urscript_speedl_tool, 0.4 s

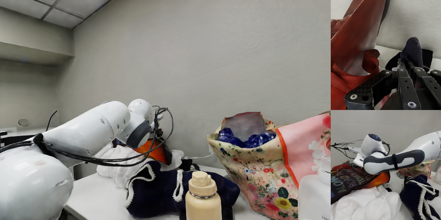R -77 235 1239, 17 71 68, 93 10 -34, 9. Camera 437, 0 2 100, 100 6 0

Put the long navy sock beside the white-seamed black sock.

speedl(in_tool([-0.002, 0.001, 0.002, 0.01, 0.00, 0.00]), a=5)
rq_move(156)
